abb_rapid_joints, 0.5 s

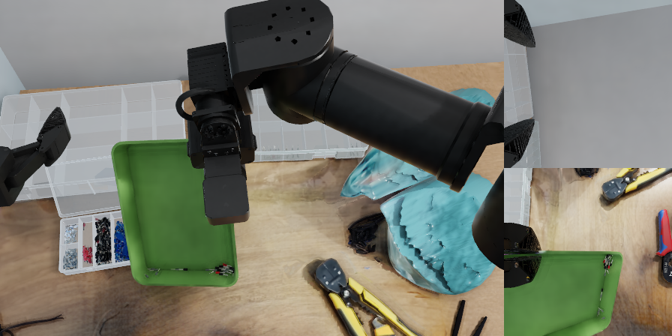R joints -86 -11 87 -63 18 -39 82, 507 7 205, 10 -1 -100, -3 100 -1, 2. L joints -8 22 10 -131 34 61 5, 585 270 324, 95 -15 -28, -15 -99 2, 92. Camera 139 -1 874, 50 -4 -86, -8 -100 0
T_ROB_R: MoveAbsJ [-85.8,-11.2,87.4,-63.2,18.3,-39.4,82.5], vmax, fine, tool0;
T_ROB_R: g_MoveTo 1.9;
T_ROB_L: MoveAbsJ [-8.4,21.9,10.1,-130.7,34.4,60.7,5.2], vmax, fine, tool0;
T_ROB_L: g_MoveTo 92.4;

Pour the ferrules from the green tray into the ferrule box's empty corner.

T_ROB_R: MoveAbsJ [-80.3,-14.1,83.5,-41.1,4.7,-48.2,75.3], vmax, fine, tool0;
T_ROB_R: g_MoveTo 0.0;
